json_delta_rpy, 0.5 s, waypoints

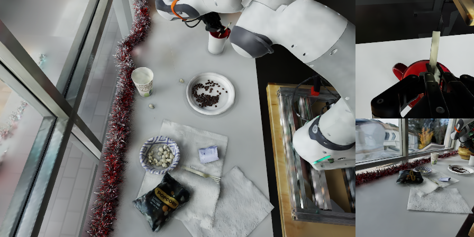R 322 -506 124, -77 11 -63, 13 99 2, 11. Camera 451 331 851, 4 -46 -89, -100 -9 0

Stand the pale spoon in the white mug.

{"arm": {"position": {"x": 4.7, "y": -5.1, "z": -8.2}, "rotation": {"roll": -1.1, "pitch": -0.8, "yaw": -0.1}, "grip": 0.25}}
